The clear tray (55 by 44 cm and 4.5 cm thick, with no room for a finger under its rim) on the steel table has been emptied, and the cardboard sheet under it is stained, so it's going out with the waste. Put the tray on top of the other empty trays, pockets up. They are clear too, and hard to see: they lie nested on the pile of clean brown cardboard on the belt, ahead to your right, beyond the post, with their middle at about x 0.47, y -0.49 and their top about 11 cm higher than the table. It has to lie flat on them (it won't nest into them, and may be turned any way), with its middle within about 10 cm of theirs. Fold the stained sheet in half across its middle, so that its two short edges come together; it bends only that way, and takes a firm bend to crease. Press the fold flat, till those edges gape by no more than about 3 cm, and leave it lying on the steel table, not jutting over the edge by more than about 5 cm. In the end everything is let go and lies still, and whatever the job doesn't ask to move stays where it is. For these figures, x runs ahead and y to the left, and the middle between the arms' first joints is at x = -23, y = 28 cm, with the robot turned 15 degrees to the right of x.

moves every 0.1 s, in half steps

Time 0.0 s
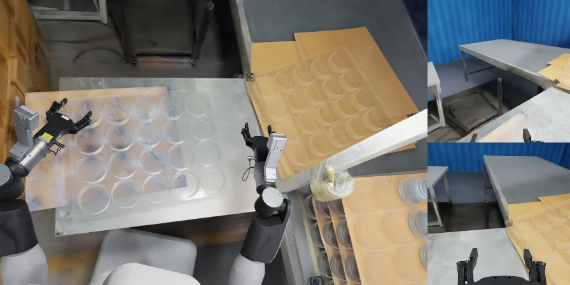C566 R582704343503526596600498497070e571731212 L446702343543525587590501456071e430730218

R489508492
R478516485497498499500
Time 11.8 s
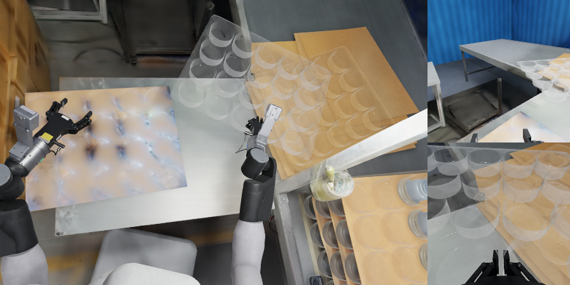C566 R596729362531552580593500464006e574723234 L446702343543525587590501456070e430730218

R550496520501512502495
R547498515501514502495
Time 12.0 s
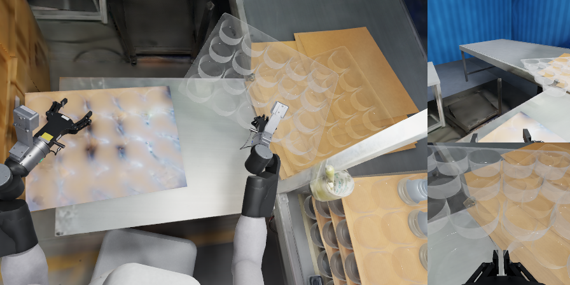C566 R601729364535552578591500460006e574721237 L446702343543525587590501456070e430730218

R562502513500518500495
R577500514500522500495
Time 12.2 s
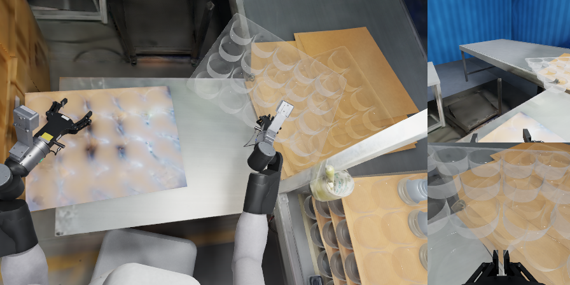C566 R606729365539552576589500455006e574720238 L446702343543525587590501456070e430730218

R550498511500514500495
R549498509500516500495
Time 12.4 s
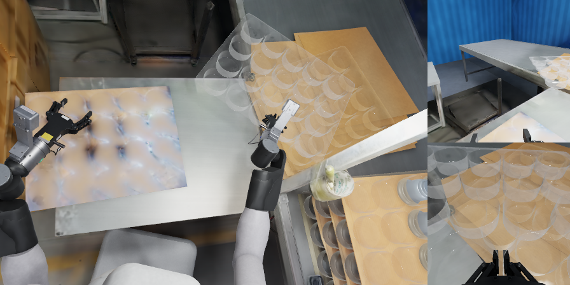C566 R613729366544552573586500449006e574718241 L446702343543525587590501456070e430730218

R562500509500520500495
R577500510501522502495e513472532
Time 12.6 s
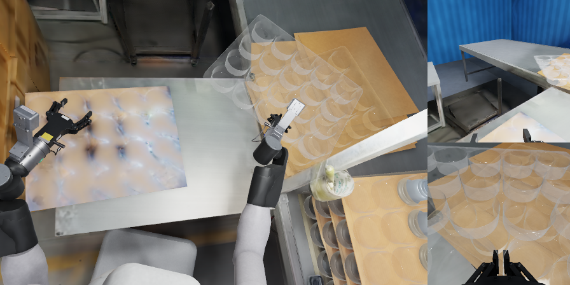C566 R619730367550552570582500442006e574716243 L446702343543525587590501456070e430730218

R551500508501514502495
R554498506498516501495
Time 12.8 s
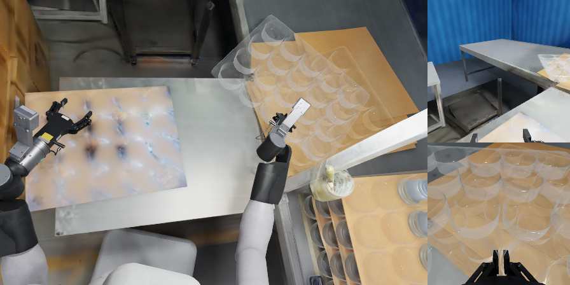C566 R625730367553552567578500438006e576714246 L446702343543525587590501456070e430730218

R566500507498520501495
R577498510500524500495
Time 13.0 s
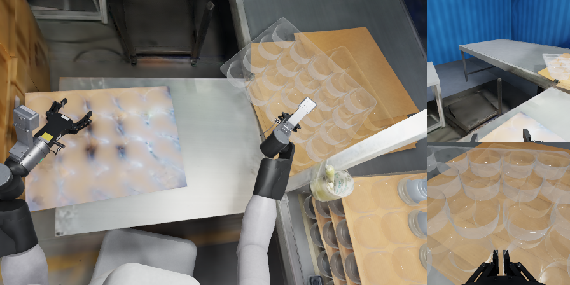C566 R632730368558552563573500432006e576711249 L446702343543525587590501456070e430730218

R552498507500516500495
R550504507500514500495
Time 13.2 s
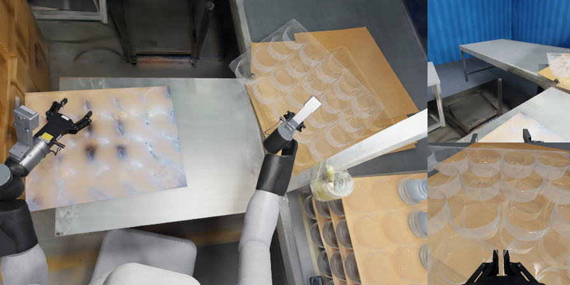C566 R637730369561552560570500428006e577707252 L446702343543525587590501456070e430730218

R557508507500516500495
R559510503498518501495
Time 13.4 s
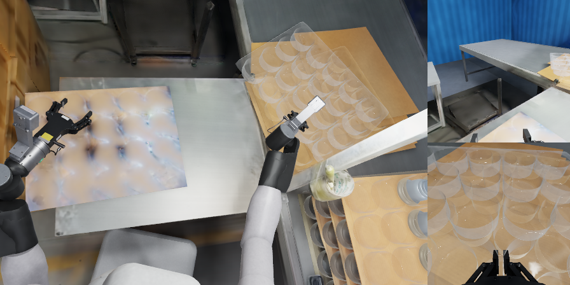C566 R642732369565552556565500424006e577704255 L446702343543525587590501456070e430730218

R536502503500510500495
R520510503500506500495
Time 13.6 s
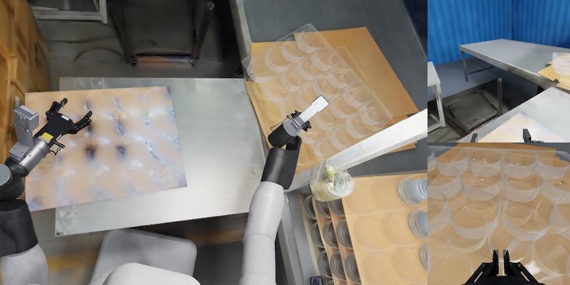C566 R645732370567552554563500422006e578701257 L446702343543525587590501456070e430730218

R516522500
R514526501498504501495
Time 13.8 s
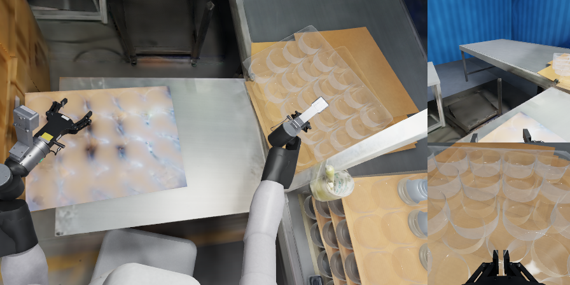C566 R647734370567551553562500421006e578699258 L446702343543525587590501456070e430730218

R510516501
R503516498
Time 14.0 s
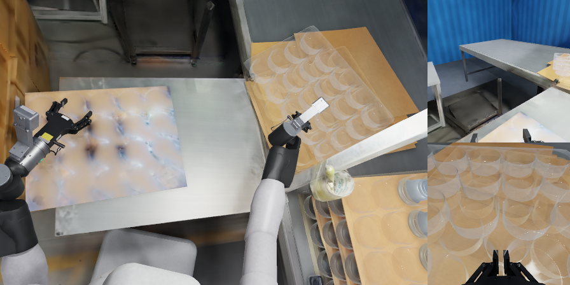C566 R648735370568551552561500421006e578698259 L446702343543525587590501456070e430730218

R499520498
R499524498
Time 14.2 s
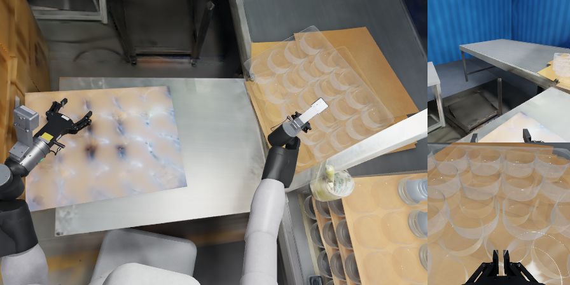C566 R648736370568551552561500421006e578698259 L446702343543525587590501456070e430730218

R499524498
R497518499
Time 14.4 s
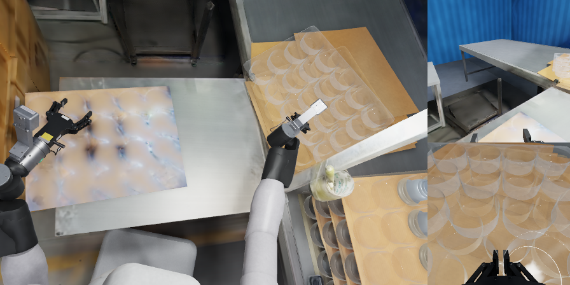C566 R648738370568551552561500421006e578697259 L446702343543525587590501456070e430730218

R496518497
R496518497
